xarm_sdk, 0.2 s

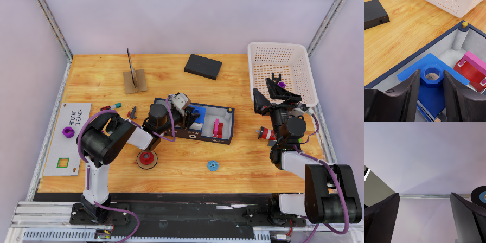R 370 -252 270, 98 10 18, 14 30 -94, 71. L 374 -28 103, 59 -80 -11, -80 -60 6, 32. Camera -171 17 974, 50 1 -87, 1 -100 0
right.set_servo_cartesian([370.4, -252.3, 270.1, -79.1, 15.9, -81.0])
right.set_gripper_position(707)
left.set_servo_cartesian([373.8, -27.8, 102.9, 148.9, -82.9, -22.5])
left.set_gripper_position(318)

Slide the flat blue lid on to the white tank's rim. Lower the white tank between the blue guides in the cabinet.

right.set_servo_cartesian([370.5, -252.3, 270.2, -79.1, 16.0, -81.1])
right.set_gripper_position(715)
left.set_servo_cartesian([362.4, -28.1, 105.0, 147.1, -81.6, -20.7])
left.set_gripper_position(0)
